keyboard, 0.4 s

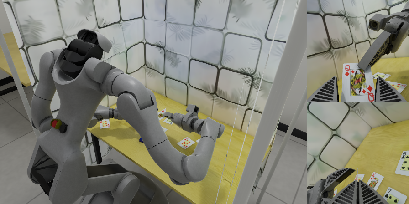R 69 805 1045, -56 34 76, 67 72 17, 1. L 14 820 1067, 100 3 -2, -2 25 -97, 69. Camera 945, 0 56 83, 100 0 0

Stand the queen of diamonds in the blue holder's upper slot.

R> d5 r2 s28 i2 q4 l7 x1 L> a29 f6 s14 k3 q2 j6 x5
